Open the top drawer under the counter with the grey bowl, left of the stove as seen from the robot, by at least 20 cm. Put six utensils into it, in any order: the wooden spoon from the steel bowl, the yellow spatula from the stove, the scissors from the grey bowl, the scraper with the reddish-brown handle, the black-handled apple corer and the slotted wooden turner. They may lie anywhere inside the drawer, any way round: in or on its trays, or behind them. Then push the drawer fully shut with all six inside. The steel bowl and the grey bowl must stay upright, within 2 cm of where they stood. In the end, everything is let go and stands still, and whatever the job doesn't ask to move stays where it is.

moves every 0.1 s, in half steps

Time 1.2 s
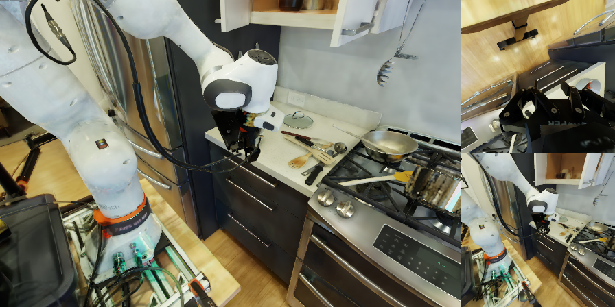C535 R507616406489595528469470590061e426486348

R521594555534542508500
R523596553534542506492
R527596552532542506500
R531598550530540504492
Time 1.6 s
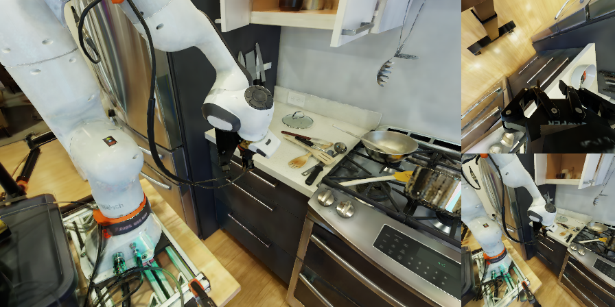C535 R508627414492588547488453587052e437487355

R539596552530540504500
R543598552528540501492
R543598556530540504500
R543598560532538504493
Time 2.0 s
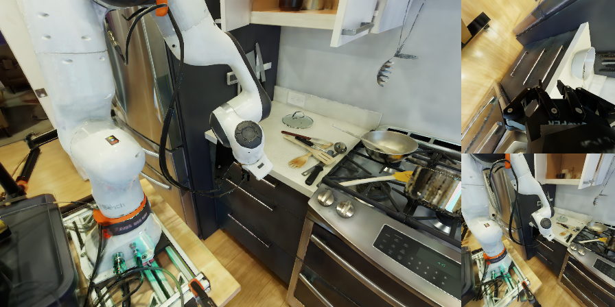C535 R511640421502579561509439579043e449491370

R541598562534538504500
R541598560534540504492
R541598556534540504495
R540590548530538504493
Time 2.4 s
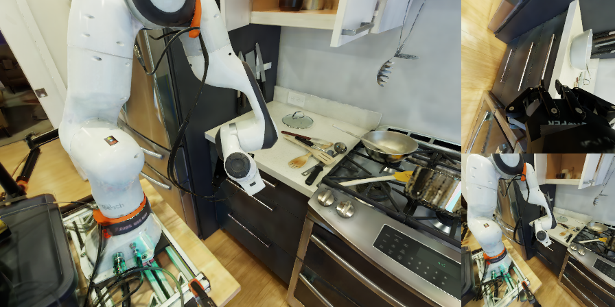C535 R514654432515566574528426561034e462502385

R538582542528534503500
R534568534522528501500
R530554530520522501500
R525540523516518499500
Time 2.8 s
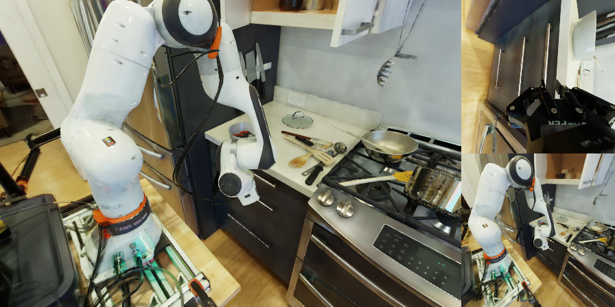C535 R517664437523558578538420548031e471512393

R523530519512516499500
R519522513510514499500
R517516511508510498500
R516510507506508498500
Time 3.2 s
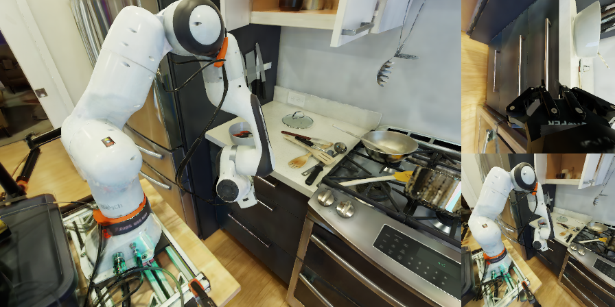C535 R518668439527555579541419542031e474517395

R514504503504506496500
R512500503504506496500
R510498501504504496500
R508498500
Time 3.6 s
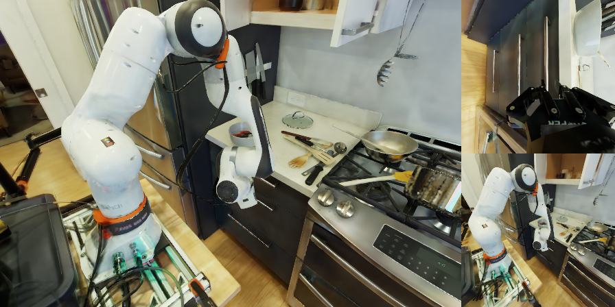C535 R519668439528554580541419541031e474517395

R508500500
R508500498
R504500500
R502500500
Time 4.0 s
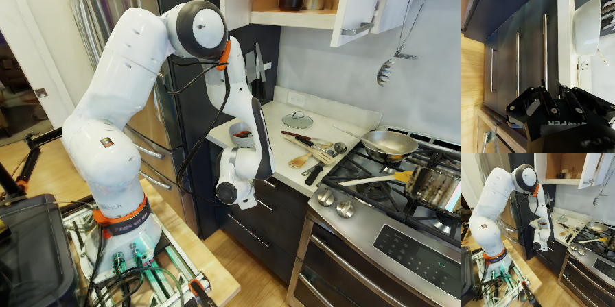C535 R520668439529553580540418540031e475518395

hold
hold
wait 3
R505514516
R512526535
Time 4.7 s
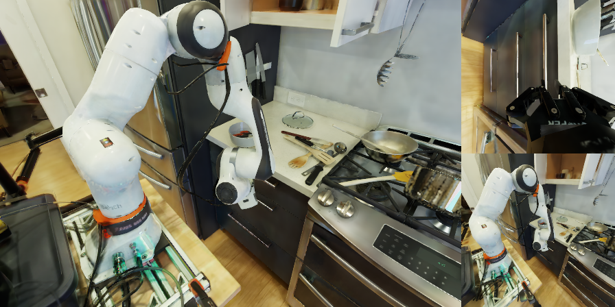C535 R520668440530552580540417539031e476519395

R517538549
R517546555
R515548549
R512542537494498502500
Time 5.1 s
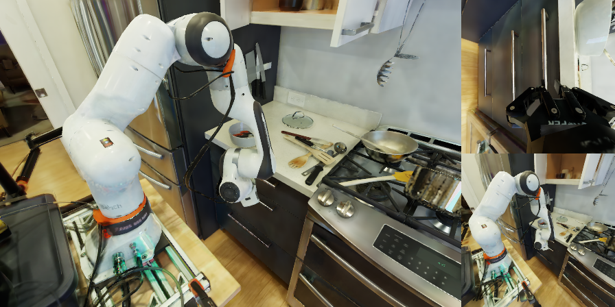C535 R523673448530550581540416537031e477523398

R511536529492498504500
R509530524492500504500
R509524522494500504500
R505522520494500504500
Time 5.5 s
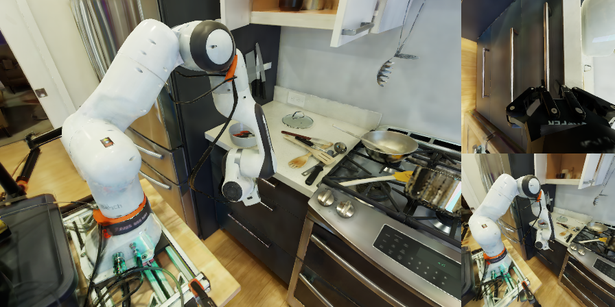C535 R524675451530551581539416538031e478527400

R503522518494500504500
R503522516494500504500
R503522516494500504500
R503520514494500504500
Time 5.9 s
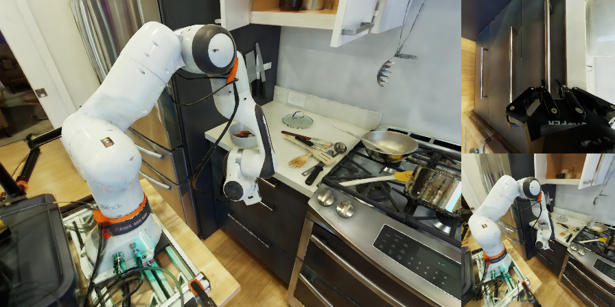C535 R525677454530550581539416538031e479529401

R501516510494500504500
R498512506494500506500
R496510502494502506469
R496508500494502506469
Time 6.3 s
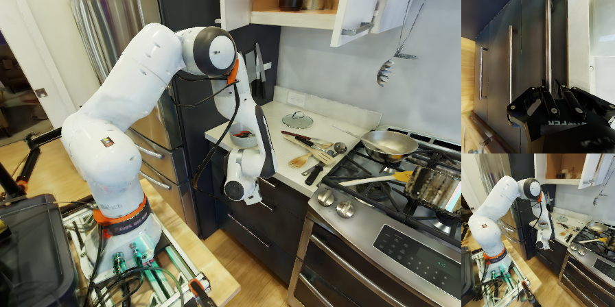C535 R526678455530551581539416538022e479530402

R496508500496502506472
R496508500496500506482
R498504502496500504486
R498504502496500504486
R498504502496500504486
R498504502
R498504502
R498504502
R498504502
R498504502
R498504502
R498504502
R498504502
R498504502
R498504502
R498504502
R498504502
R481504487494500508490
R464504470489500511490
R443504449485500517490
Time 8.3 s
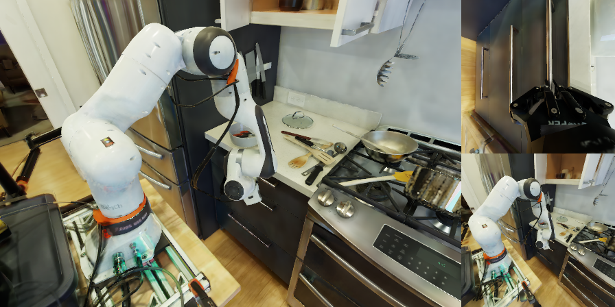C535 R525679454530552580539417539013e479529402

R420506428481500521490
R408506415479500523490
R393506402477498525490
R385504394475498527490
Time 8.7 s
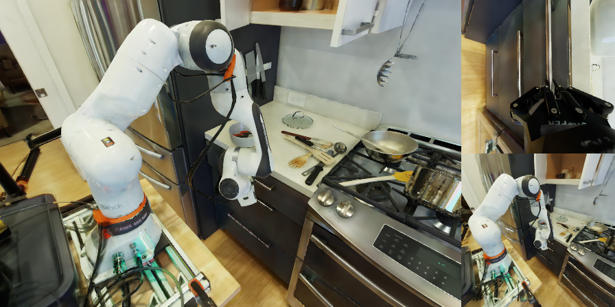C535 R519679448528557577544421543013e477526401

R389504396477496527490
R387504396477496527490
R387504396477496527490
R395504402477496525490
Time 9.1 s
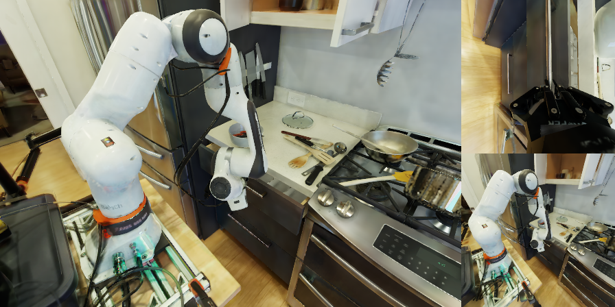C535 R510679439524564573550427548013e475521399

R393504400477496525490
R391504400477496527490
R397502404479498525490
R393502402477498525490
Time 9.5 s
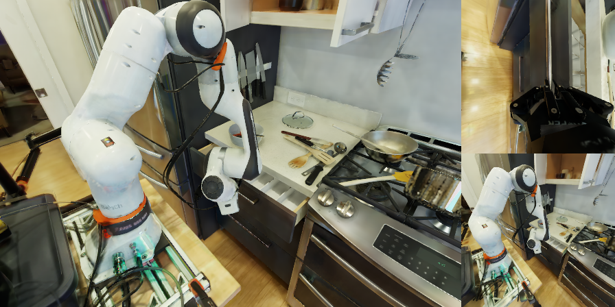C535 R499679429518572567555436553013e473517396

R391502398477496527490
R395502402479496525490
R393502400477496527490
R395502402477498525490
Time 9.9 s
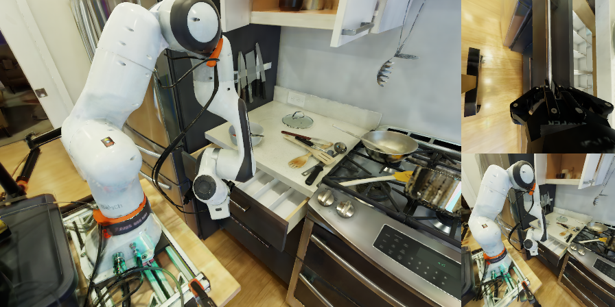C535 R490679421514577563559443557013e471514395

R401502407479498525490
R416502421483498521490
R424500430483496519490
R433500438485498517490
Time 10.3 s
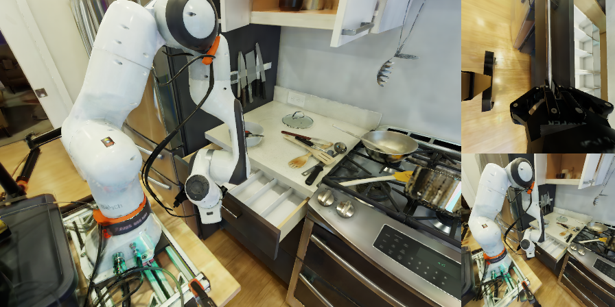C535 R482679412509581558563450560013e470512393

R439500445485498517490
R445500449487498515490
R448500453489498515490
R450500455489498515490
